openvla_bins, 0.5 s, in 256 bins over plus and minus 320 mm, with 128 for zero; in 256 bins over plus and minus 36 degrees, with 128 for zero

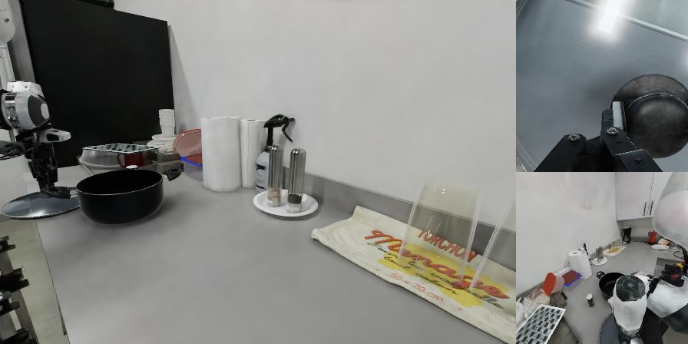R -710 61 862, -4 96 28, -88 -17 45, 47. Camera 391, 3 -95 -30

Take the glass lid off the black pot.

128 130 128 127 128 127 197
